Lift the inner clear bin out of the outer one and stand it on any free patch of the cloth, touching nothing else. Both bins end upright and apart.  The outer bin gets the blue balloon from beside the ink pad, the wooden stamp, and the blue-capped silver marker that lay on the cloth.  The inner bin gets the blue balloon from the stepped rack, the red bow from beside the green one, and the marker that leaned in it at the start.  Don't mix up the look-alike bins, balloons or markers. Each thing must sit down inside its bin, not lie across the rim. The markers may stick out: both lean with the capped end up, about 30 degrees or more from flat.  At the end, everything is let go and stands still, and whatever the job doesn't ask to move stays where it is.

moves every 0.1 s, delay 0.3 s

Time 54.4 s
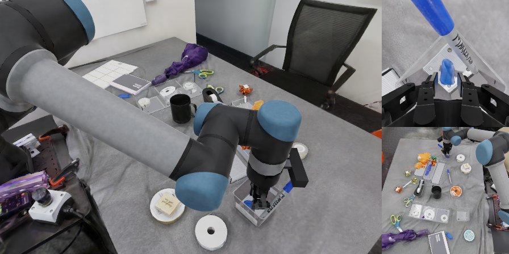C542 R533637328499600501491501400030

R502470499
R502473499
R502473499499500499527
R502472499499500499527
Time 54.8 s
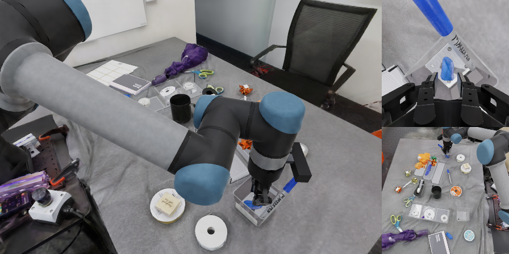C542 R533633328499600501491501400030

R502471499499500499527
R501470499499500499527
R501469500500500499519
R501469500
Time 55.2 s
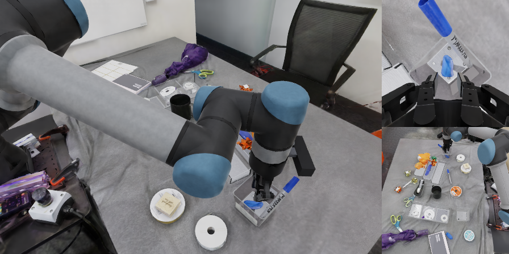C542 R534627328499600501491500400035

R502469500
R502475499
R502481499
R502487499
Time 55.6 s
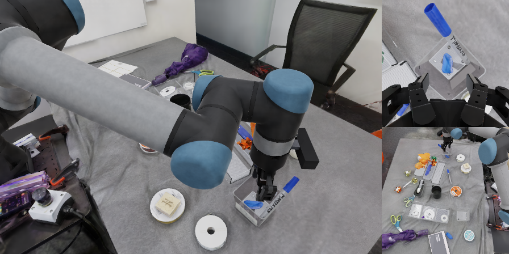C542 R533622328499600500491500400057

R501490499
R501493499
R501496499
hold
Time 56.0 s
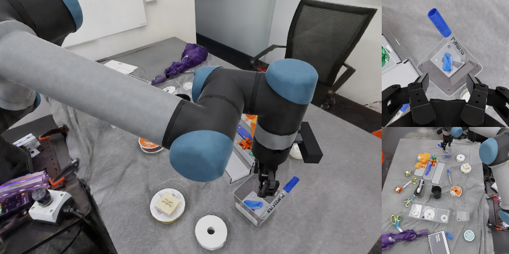C542 R534617328499600501491500400058

hold
hold
R500502499
hold
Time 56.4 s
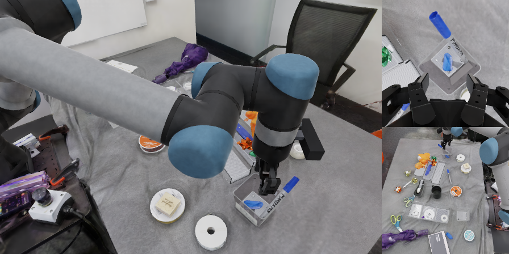C542 R534616328500600500491500400058

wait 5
R500503503500499499500
R502505511501497497500
R505509524502493493500
R507511539503488488500
R508511555504484484500
R506511568504480480500
R503509578504477477500
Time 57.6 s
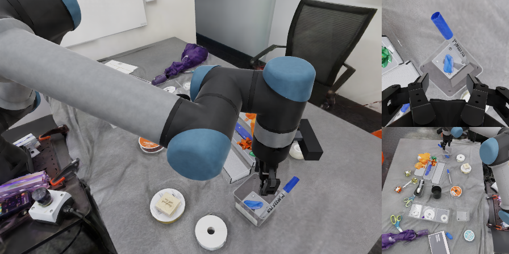C542 R535617329502600501493501400058

R497507584504474475500
R491503587504473474500
R485500585503474475500
R482497578503476477500
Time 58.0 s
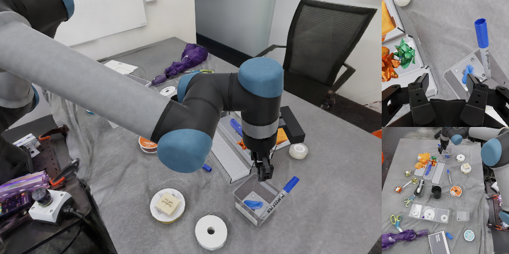C542 R536621343517598506509504400058

R481495567502480480500
R483494551501485485500
R488494535501490490500
R492495522500494494500
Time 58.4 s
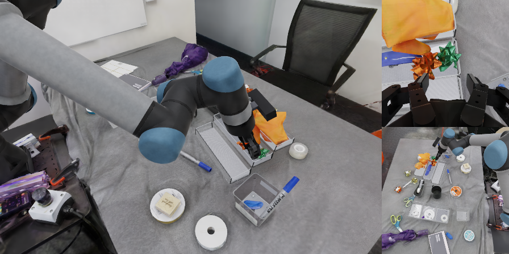C542 R534622362535593514530503405058

R495496513500496497500
R497497508
R499497506
R499497505
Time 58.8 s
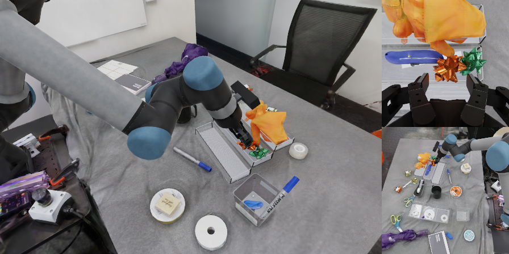C542 R531621371542589519539501408058

R500497504
R500498503
R500498501
hold
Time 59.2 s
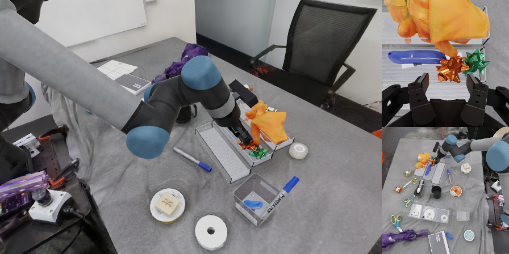C542 R530621373542589519541500409058

hold
hold
hold
hold
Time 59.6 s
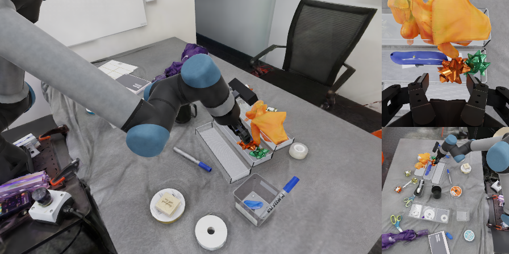C542 R530620373543588519541500409058

R501506496
R503511494
R503511494
R503510494
R503508495
R502506496
R502504497
R503508499
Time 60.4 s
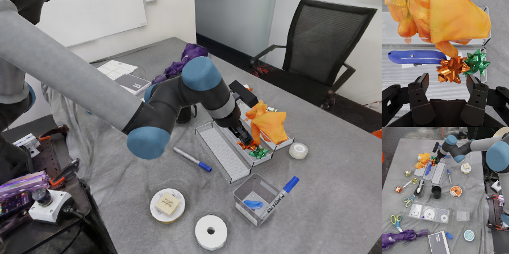C542 R531622373542588519541500409058

R505511502
R507515504
R509518505
R510519506
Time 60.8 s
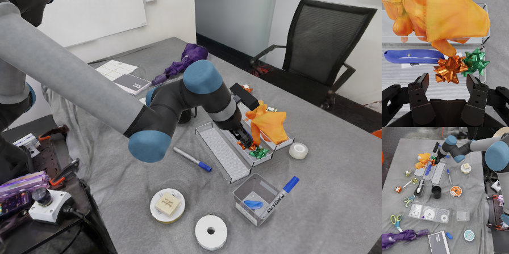C542 R531624372542588519541500409058

R510520507
R510520508
R507516508
R505511507
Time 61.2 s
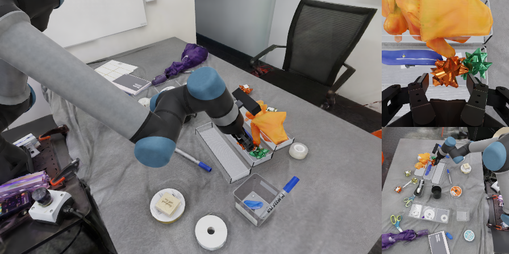C542 R533628372543588519541500409058

R503506506
R501503505
R500501505
R500500504
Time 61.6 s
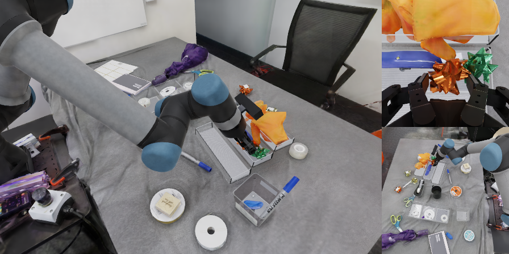C542 R535632373543588519541500409058

R500499504500500500460
R500499503500500500460
R500499502500500500460
hold
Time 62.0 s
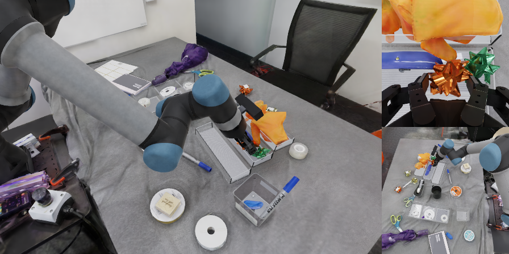C542 R536633373543588519541500409058

R500499500500500500460
R500499499500500500466
R499499499500500500467
R499500499500500500467
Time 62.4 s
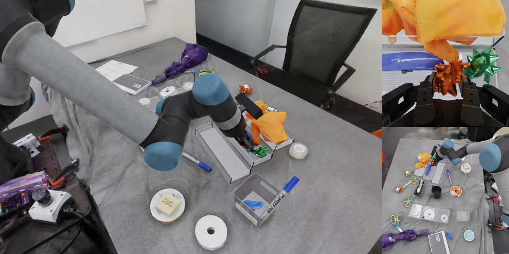C542 R536633374542588519541500409033

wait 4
R499494499
R499488499
R499482498
R499477498
R499475498
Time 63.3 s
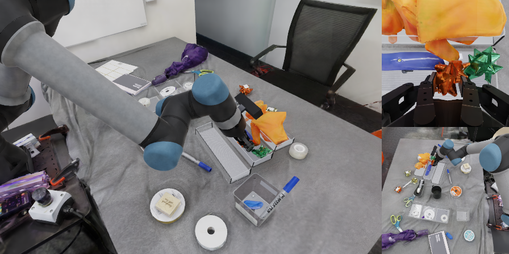C542 R536633374542588519541500409033

R498474498500500500469
R499478498500500500469
R496479497500500500469
R494479496
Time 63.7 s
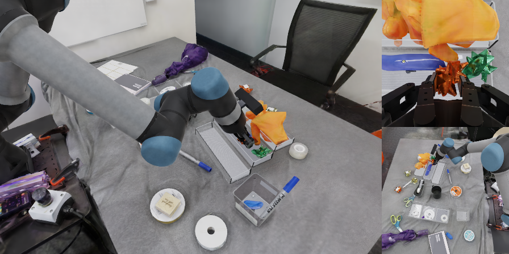C542 R535628374542589519541500409031

R492479495
R490478494
R490481494
R490480494
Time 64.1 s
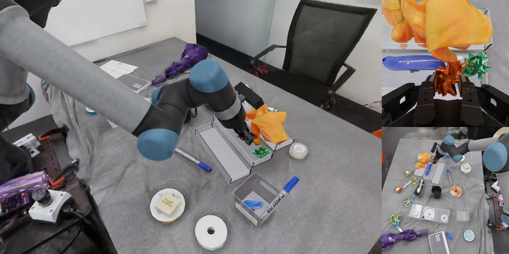C542 R534623373542589519541500409031

R489480494
R489479494
R488479494
R490481494
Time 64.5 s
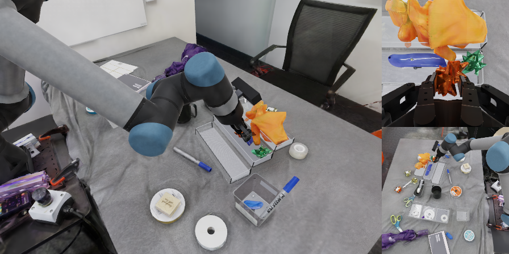C542 R532619372542589519541500409030

R493486496
R496490497
R498494498
R499496499
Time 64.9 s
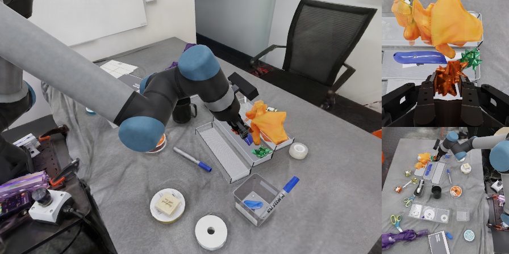C542 R529614371542589519541500409030

R500497499
R500498499
hold
hold
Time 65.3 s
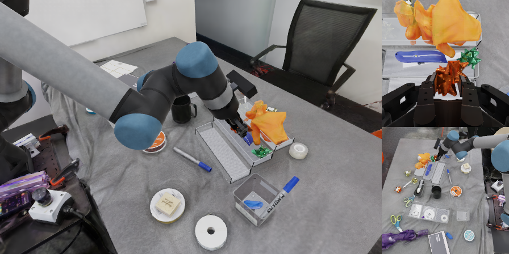C542 R528613371542589519541500409030

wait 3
R502501497500501501490
R506504487500505504490
R512507473500510509490
R517512456499515514490
R520515441498520520490
R520517429497524524490
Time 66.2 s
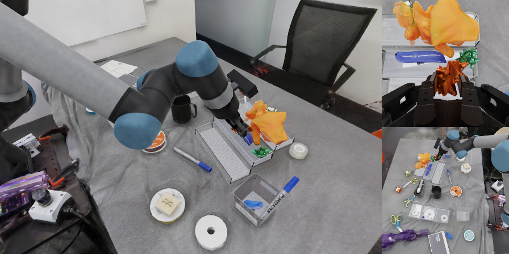C542 R528612369542589519540501408030

R516517421496527526490
R511515418495528527490
R505513419495527527490
R500510426495525525490
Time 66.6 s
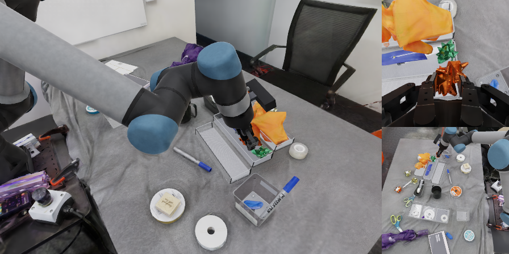C542 R533614357531594512526504403030

R496507437495521522490
R495506453496515516490
R496505469497510511490
R497505482498506506490
